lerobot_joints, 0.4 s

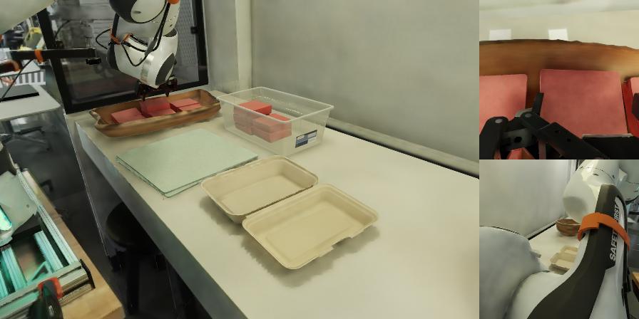R joints -19 64 51 -108 -36 172 139, 577 442 81, 12 66 -74, 98 -19 0, 88. Camera 25 -689 409, 58 68 -45, 75 -66 -5
{"j1.pos": -19.0, "j2.pos": 64.1, "j3.pos": 51.3, "j4.pos": -107.6, "j5.pos": -36.2, "j6.pos": 172.1, "j7.pos": 139.4, "grip.pos": 100}

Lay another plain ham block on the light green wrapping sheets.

{"j1.pos": -18.2, "j2.pos": 64.6, "j3.pos": 49.8, "j4.pos": -107.3, "j5.pos": -36.4, "j6.pos": 173.0, "j7.pos": 139.9, "grip.pos": 100}
